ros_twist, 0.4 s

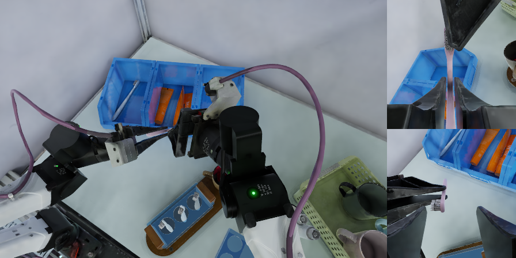R 344 119 282, 37 83 -41, 73 -53 -42, 61. L 329 172 246, 72 -69 2, -59 -64 -49, 9. Camera 149 -28 770, 38 24 -89, 52 -86 -2

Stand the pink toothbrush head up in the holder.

right_twist: {linear: {x: 0.002, y: 0.002, z: 0.004}, angular: {x: 0.00, y: 0.01, z: 0.01}}
right_gripper: {position: 0.062}
left_twist: {linear: {x: 0.000, y: -0.001, z: 0.001}, angular: {x: 0.00, y: 0.00, z: 0.00}}
left_gripper: {position: 0.000}
